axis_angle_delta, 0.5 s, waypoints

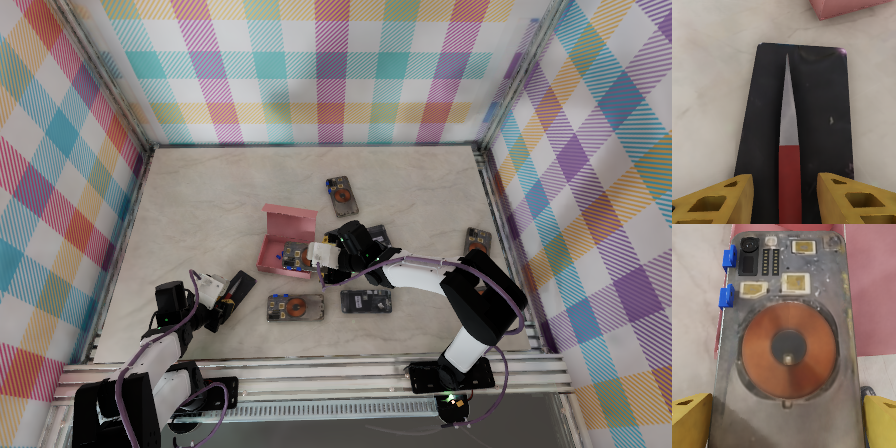R 306 -16 72, 41 58 -70, 91 -18 38, 72. L 228 259 18, 59 -37 -72, -53 -85 1, 31. Camera -123 7 965, 51 -6 -86, -8 -100 2

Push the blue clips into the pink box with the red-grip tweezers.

right position: 2.0 1.5 3.2; rotation: 0.60 -0.80 -0.01 8.5; gripper: 5.5
left position: 0.0 0.1 -0.1; rotation: 0.32 0.16 0.93 0.3; gripper: 3.2
